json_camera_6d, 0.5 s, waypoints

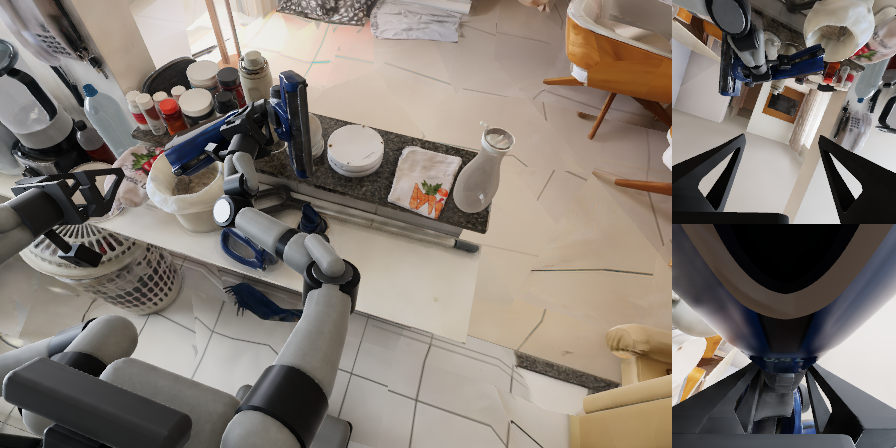R -179 -248 894, 17 -84 52, -50 -53 -69, 48. L -378 -74 622, 31 -55 78, -92 3 38, 89. Camera 999, 0 -53 -85
{"right": {"position": [-0.179, -0.248, 0.894], "rotation": [-0.851, 0.141, 0.506, -0.497, -0.527, -0.689], "gripper": 0.048}, "left": {"position": [-0.378, -0.074, 0.622], "rotation": [0.231, 0.836, 0.498, -0.924, 0.029, 0.382], "gripper": 0.089}}

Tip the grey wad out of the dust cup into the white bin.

{"right": {"position": [-0.171, -0.247, 0.896], "rotation": [-0.849, 0.127, 0.513, -0.494, -0.538, -0.683], "gripper": 0.003}, "left": {"position": [-0.378, -0.074, 0.622], "rotation": [0.231, 0.836, 0.498, -0.924, 0.029, 0.382], "gripper": 0.090}}
